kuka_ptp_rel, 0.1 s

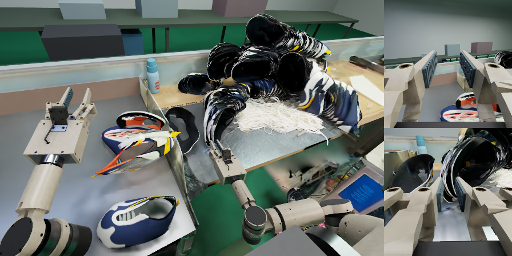R joints 128 -66 9 98 -51 -85 -81, 544 -366 88, 97 -20 -16, -20 -98 1, 17. L joints -123 -109 161 -91 69 59 -64, 625 40 353, 94 -31 14, -31 -95 -4, 33. Base. Head -26 45. Camera 164 -25 631, 63 -37 -69, -43 -90 9

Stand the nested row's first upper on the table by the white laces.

R: PTP_REL {A1 1.47, A2 0.36, A3 0.37, A4 -2.03, A5 1.16, A6 2.04, A7 0.98}
R: GRIP(15.2)
L: GRIP(33.8)
